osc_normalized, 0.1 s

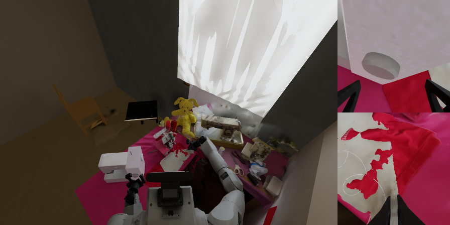R 680 -213 43, 10 58 -81, 98 -18 0, 9. L 373 252 156, 81 2 -58, 30 -87 39, 90. Camera -58 -2 1321, 70 -1 -71, -4 -100 -2

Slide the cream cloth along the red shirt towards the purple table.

[0.012, -0.008, -0.012, -0.001, -0.006, 0.010, 1.00, 0.000, 0.000, 0.000, 0.000, 0.000, 0.000, -0.99]
